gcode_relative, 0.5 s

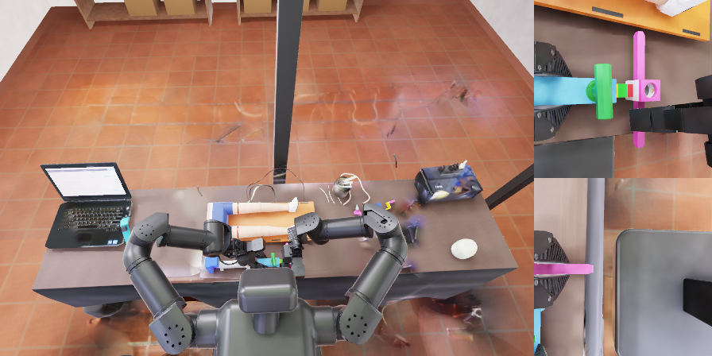R 258 -115 36, -17 0 -98, -2 100 1, 12. L 295 -3 23, 0 -50 -86, -100 -1 1, 30. Camera -82 -1 1339, 53 -2 -84, -4 -100 0

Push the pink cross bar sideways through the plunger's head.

T1 G91 G1 X0.6 Y0.0 Z6.2 A0.0 B0.0 C0.0 S27.1
T2 G91 G1 X0.0 Y0.0 Z0.0 A0.0 B0.0 C0.0 S18.7
